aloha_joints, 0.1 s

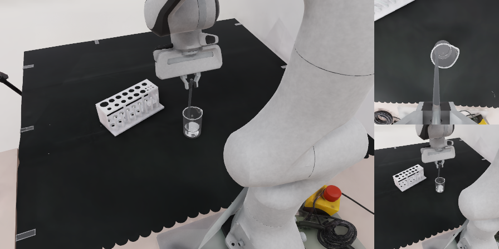R joints -7 0 11 -137 3 114 45, 402 36 231, -39 1 -92, 3 -100 -3, 7. Camera -231 298 742, 66 -26 -71, -35 -94 2
[-0.116, -0.003, 0.188, -2.395, 0.049, 1.992, 0.790, 0.10]

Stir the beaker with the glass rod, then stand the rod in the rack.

[-0.120, -0.007, 0.185, -2.390, -0.026, 1.939, 0.778, 0.00]
